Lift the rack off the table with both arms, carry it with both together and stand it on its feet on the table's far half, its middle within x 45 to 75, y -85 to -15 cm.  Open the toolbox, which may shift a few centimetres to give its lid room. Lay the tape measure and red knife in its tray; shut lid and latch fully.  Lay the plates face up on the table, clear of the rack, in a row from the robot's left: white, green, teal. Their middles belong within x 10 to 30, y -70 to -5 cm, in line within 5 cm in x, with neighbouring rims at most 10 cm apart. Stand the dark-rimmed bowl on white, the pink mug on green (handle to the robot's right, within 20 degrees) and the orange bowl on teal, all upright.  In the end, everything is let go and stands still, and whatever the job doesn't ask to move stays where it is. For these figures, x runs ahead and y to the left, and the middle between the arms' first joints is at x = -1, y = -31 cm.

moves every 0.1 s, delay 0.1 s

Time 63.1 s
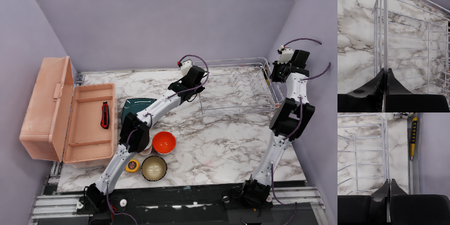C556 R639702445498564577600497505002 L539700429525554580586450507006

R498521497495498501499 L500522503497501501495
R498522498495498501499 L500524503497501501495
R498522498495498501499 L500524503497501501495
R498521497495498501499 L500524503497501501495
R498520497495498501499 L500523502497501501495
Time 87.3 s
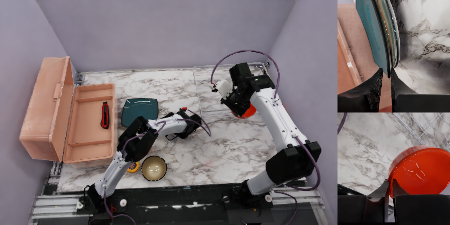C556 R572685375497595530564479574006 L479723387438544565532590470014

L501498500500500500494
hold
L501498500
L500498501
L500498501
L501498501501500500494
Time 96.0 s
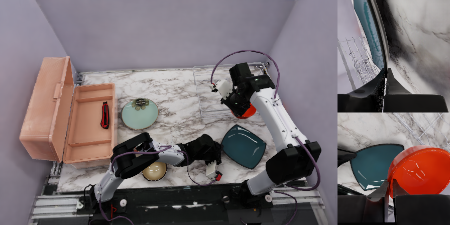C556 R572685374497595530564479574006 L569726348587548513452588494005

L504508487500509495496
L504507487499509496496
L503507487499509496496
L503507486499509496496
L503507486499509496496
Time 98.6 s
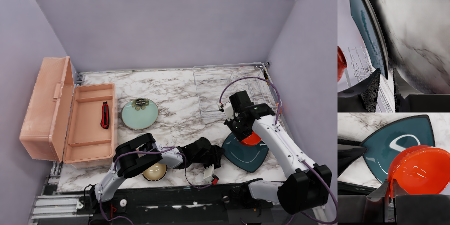C556 R578704351507597525587482547006 L567730342588547504453588496021

R507529496505515498495 L477462505502498498500
R505524502505512498495 L481464505502499498500
R505523504505508498495 L480462507499494499500
R504519508506505498495 L479467508496490502500
R504524508506504497495 L472478512491484506500
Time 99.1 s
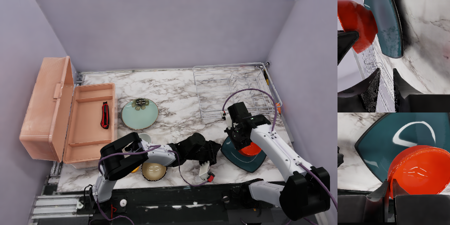C556 R579714348509597524591482537006 L562716344589544508456590496021

R505526506504503497495 L469483517489478507500
R505517506504503497495 L463492525487475508500
R504509507504502497495 L459499532487473509500
R504503506504502497495 L466501528490478507500
R504502503502502497495 L465498531492480506500
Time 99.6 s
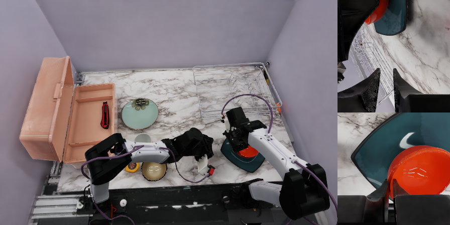C556 R579720349510596527592481535006 L551712351581554523452584475021

R505502501501502497495 L466495530493481505500
R505502501501502497495 L464493534493481504500
R505502500500502497495 L463491537494481503500
R504502500 L463491537494481502500
R502501499 L462493536495482503500
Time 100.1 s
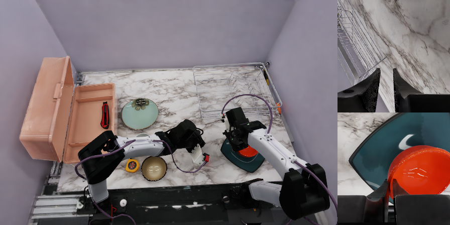C556 R580720350512595528592479534006 L539714362572561533452578460021

L473492526496486502500
L473492526496486502500
L472491527496485501500
L467492531496483502500
L462493536495479503500
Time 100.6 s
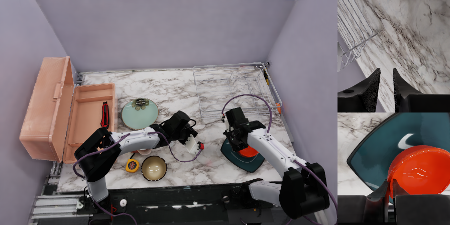C556 R580721350513595528592478533006 L527715374562567541456573447021

L461493535495478503500
L469494528496481503500
L467499527494479504505
L464503527493477505505
L471505522494481505500
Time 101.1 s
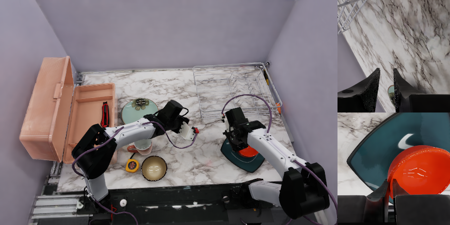C556 R580721350513595528592478533006 L516712385551570550466570437024

L466509523493479506500
L463512522492477507500
L457511526492474507500
L452508529493472507500
L460508521494478506500
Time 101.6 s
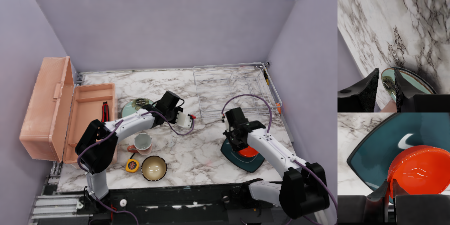C556 R580721350513595528592478533006 L502712396532576556482563425025

L461508519495479506500
L460507519495480506500
L461507520495480505500
L456506523496479505500
L454506522497480506500
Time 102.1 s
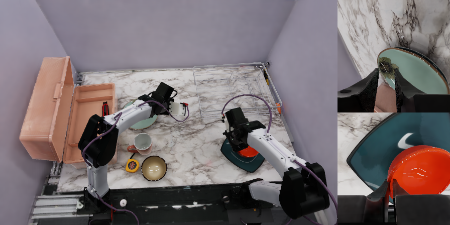C556 R580721349513595528592478533006 L489712405516579559496560420025

L453505522497480506500
L464506516498484505500
L464505517498484505500
L463506518499484505500
L457505523499481505500
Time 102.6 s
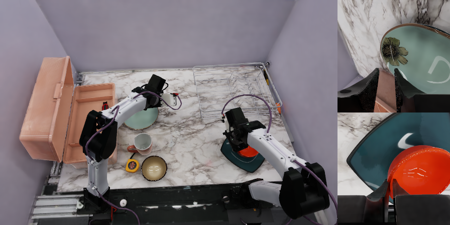C556 R580721349513595528592478533006 L476712413502580560508559420025

L463506517499484504500
L462507517500482504500
L463507517500482504500
L465507519500481504500
L466508519501480504500
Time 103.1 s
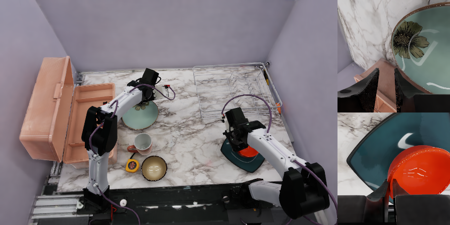C556 R580721349513595528592478533006 L463713422490579560521561423025

L466509515500480504500
L471509512500482504500
L475509509500484504500
L480507505500488503500
L482508503500488503500
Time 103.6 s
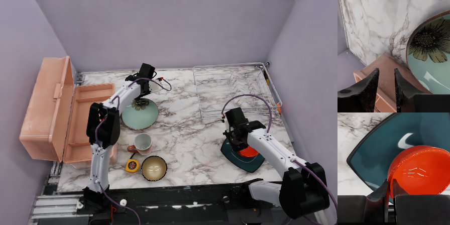C556 R580721349513595528592478533006 L454714428478578558533562429025

L484507504500488503500
L485507506500488503500
L484509505500488503500
L482509503500488503500
L482509503500487503500
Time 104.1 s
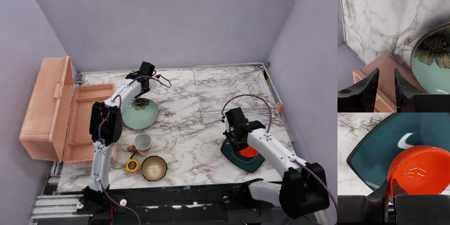C556 R580721349513595528592478533006 L452715430472577557539563433025

L485507502500490503500
L488506501499492503500
L489506498499494503500
L490505498499495503500
L490506498499495503500
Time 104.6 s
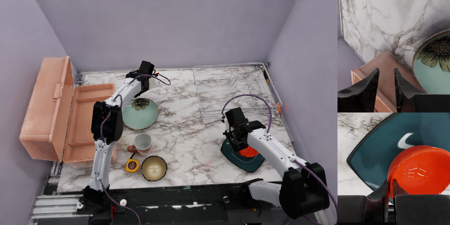C556 R580721349513595528592478533006 L450715431469577556542564435025

L491506498499496503500
L492506499499496502500
L494504500
L497501500
L499498500
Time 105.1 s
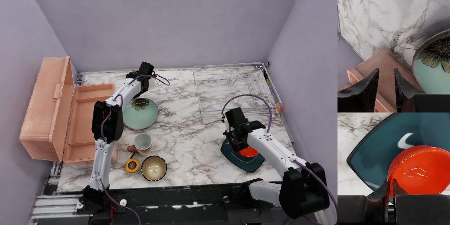C556 R580721349513595528592478533006 L447717431465577554543564436026

L501497501
L501497501
L501498501
hold
hold
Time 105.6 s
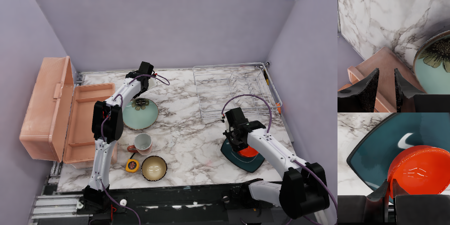C556 R580721349513595528592478533006 L447717431465577554543564437026

hold
R500502500 L499509504
R500504500 L496519508
R500504500 L496527510
R500504500 L496534509
R500504500500500501529 L500533502
R500504500500500501529 L505529495498502500500
R500504500500500501525 L509520490
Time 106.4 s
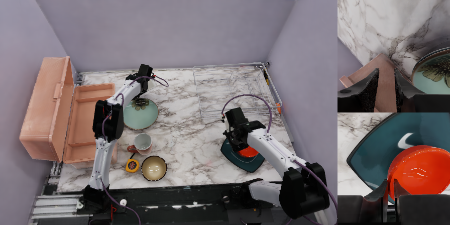C556 R580721349513595528592478533032 L445725432464577553544564437026

R499504500 L512512488
R499503500 L513506487
L516498486
R498490501508498502500 L519493484503502498500
R496479500514497503500 L521493480501502497500
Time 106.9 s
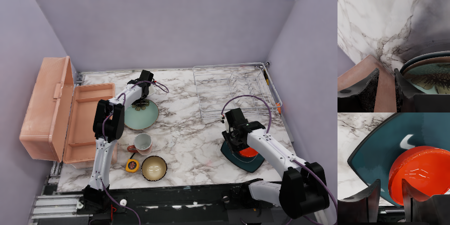C556 R580722349512595528592479534034 L445729429462576552543565437025

R494467500515497503500 L523494478500502497500
R493459501513498503500 L524497477499502497500
R495462499499501499500 L520499480498502497500
R498464499489503497500 L516501483498502497500
R506464507488509498500 L514502486498502496500
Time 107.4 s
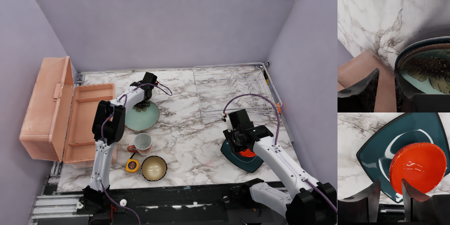C556 R578710350508593537591478534034 L448727426461574554542567439025

R513468509489512499500 L512502487497503496500
R524478514492514499500 L515489482497503497500
R530486520495515499500 L518476478497503497500
R524493517497511500500 L517475479497503497500
R521493516499508499500 L517468477498502498500
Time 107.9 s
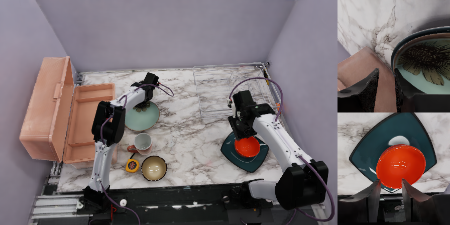C556 R585706357515596524596480521034 L453724422464576553542565437025

R520489517501507499500 L515463476
R523485521502509498500 L515458472
R518487518502507498500 L513463479
R519489518502507498500 L517467476505498501500
R522490518503508499500 L518473472506497503500
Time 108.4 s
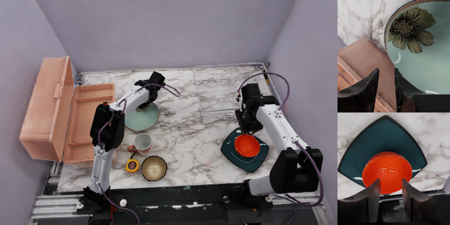C556 R591705362517596521597480513034 L459715413465578552543563435026

R523489520504508499500 L517477472507496504500
R517489516504506499500 L519488468506496504500
R508489511504502499500 L517498467507496505500
R503489508504501499500 L508500476506496504500
R503489508504501499500 L511501475507497504500
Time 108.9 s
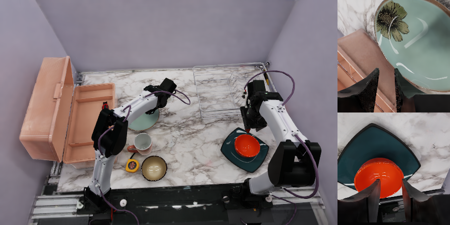C556 R597705365519596520598479507034 L468715402462575554540567437026

R503489508504501499500 L516498476509498503500
R503489508504501499500 L514495481510498503500
R503490506503501499500 L518493476511500503500
R502494503 L518489473512500502500
R502498500 L513488475512500502500
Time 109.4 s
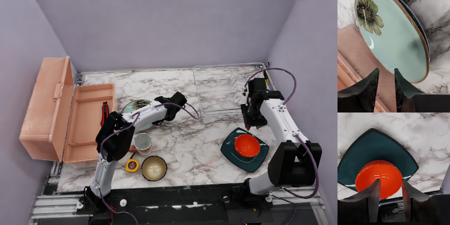C556 R597703367519595524598479506034 L475718392459570558537571440026

R502500498 L515490472512500502500
R502500498 L514494470512499503500
R502500498 L508495477510498503500
R501500498 L506500477511498504500
R501500498 L502504479511497505500
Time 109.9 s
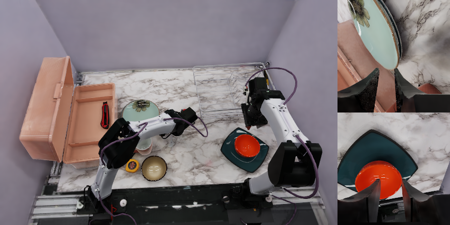C556 R597703367519595524598479505034 L483718381460565565535576446026

L500507479511497507500
L500505485509498506500
L495508495509498507500
L488513502508497508500
L486515506507498509500
